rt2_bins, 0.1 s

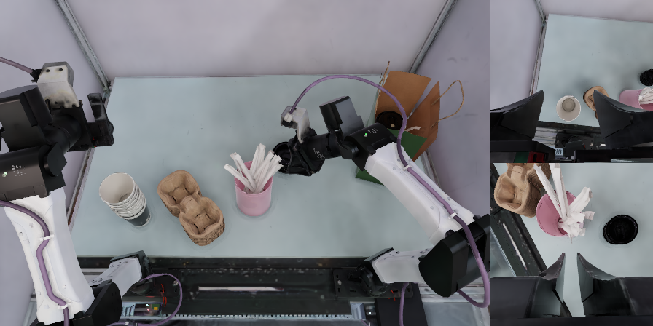R 249 -90 224, 23 70 -67, 87 -46 -18, 19. L 240 350 405, 85 9 -52, 10 -99 0, 83. Camera -171 7 957, 50 3 -86, 1 -100 -3

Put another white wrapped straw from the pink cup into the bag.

0 131 127 124 132 130 132 194 128 128 128 128 128 128 0
